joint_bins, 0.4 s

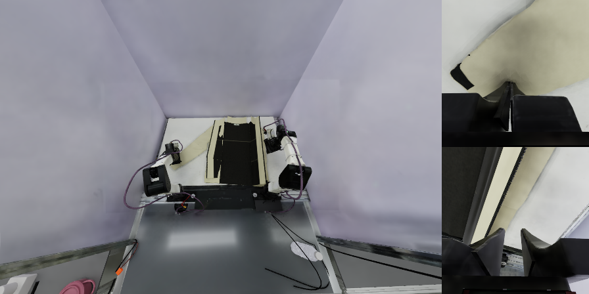R joints -10 84 74 -65 -10 -29, 279 -340 161, 28 12 -95, 35 -94 -1, 25. L joints 12 81 37 -20 -1 1, 267 368 26, 43 11 -90, 21 -98 -3, 0. Camera -153 16 959, 51 0 -86, -1 -100 -1

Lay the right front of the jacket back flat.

159 129 118 145 124 115 75 128 128 128 128 128 128 0
